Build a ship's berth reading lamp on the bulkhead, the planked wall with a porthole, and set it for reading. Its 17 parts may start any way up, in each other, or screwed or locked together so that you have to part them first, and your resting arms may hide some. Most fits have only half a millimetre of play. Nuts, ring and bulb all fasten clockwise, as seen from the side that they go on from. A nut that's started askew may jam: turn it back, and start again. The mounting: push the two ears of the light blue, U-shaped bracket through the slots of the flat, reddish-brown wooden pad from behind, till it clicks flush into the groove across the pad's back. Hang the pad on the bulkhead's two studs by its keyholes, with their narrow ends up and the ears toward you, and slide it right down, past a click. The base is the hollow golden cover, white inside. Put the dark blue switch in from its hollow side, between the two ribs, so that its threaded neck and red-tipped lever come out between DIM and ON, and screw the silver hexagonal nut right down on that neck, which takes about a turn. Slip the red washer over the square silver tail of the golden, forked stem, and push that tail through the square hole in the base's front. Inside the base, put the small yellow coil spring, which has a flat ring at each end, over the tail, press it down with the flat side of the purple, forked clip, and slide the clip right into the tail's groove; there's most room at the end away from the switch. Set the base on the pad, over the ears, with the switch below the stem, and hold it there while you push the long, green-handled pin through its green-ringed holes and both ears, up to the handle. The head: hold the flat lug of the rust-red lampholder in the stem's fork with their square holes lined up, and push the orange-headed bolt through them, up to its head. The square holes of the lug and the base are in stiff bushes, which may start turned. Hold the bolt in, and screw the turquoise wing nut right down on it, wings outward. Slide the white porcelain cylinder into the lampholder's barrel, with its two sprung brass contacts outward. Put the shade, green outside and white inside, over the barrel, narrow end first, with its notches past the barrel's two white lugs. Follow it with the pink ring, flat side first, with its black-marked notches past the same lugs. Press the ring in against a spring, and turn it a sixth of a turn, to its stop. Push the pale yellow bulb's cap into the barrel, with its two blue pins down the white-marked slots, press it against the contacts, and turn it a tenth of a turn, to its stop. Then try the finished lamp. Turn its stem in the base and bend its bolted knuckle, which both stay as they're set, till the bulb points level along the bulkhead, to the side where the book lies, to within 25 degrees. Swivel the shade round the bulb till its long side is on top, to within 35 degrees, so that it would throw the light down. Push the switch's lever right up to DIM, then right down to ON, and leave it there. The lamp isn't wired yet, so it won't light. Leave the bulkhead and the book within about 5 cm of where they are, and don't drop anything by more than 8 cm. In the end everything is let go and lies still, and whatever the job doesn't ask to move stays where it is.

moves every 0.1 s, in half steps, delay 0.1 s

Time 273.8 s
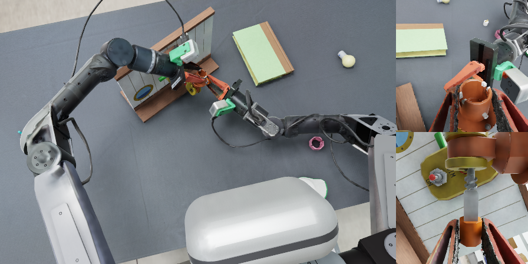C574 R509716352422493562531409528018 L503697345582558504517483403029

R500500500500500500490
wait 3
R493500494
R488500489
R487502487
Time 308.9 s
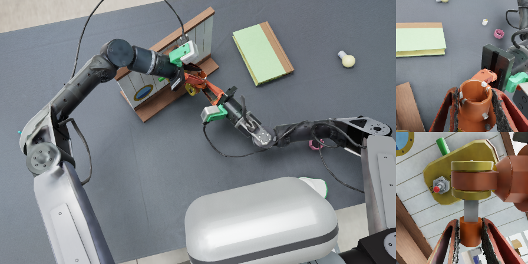C574 R506714348429497570531409527017 L503698344582558504517483403028

hold
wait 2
R496498499503494503490
R494498501505488505490
R493498503507486506490
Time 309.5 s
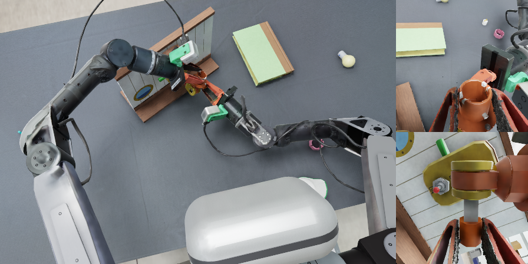C574 R506715348427495569532409527017 L503698344582558504516483403028

R493498503507486504490
R495498503506492501490
R498498502
R498498500500502500490
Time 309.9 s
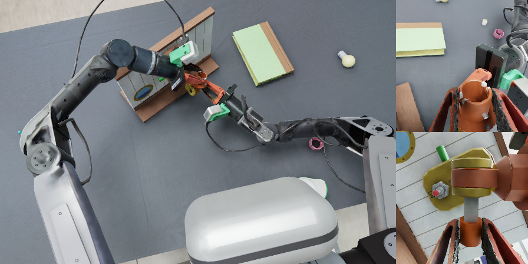C574 R505714348423490563532409525017 L503698344582558504516483403028

R498498498498504500490
hold
R497498497
hold
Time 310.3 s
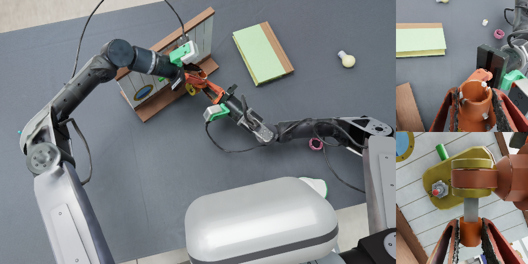C574 R505714348424491564532409526017 L503698344582558504517483403028

hold
hold
hold
R500500500
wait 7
R500500500498498498490
R500500500497496497490
